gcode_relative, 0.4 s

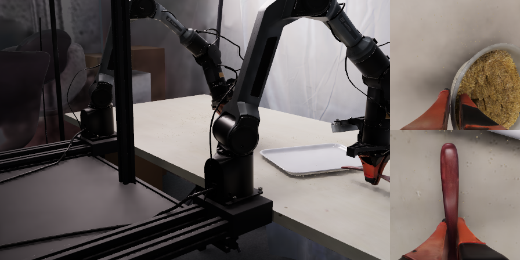R 310 -408 27, 0 0 -100, 100 -10 0, 7. L 325 84 52, 2 -44 -90, -33 -85 41, 6. Camera -560 -901 377, 59 77 -26, 79 -61 0

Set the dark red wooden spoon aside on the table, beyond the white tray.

T1 G91 G1 X1.8 Y0.7 Z-1.1 A0.0 B-0.5 C0.0 S0.0
T2 G91 G1 X-0.1 Y0.5 Z-0.6 A-0.1 B-0.2 C0.0 S0.0
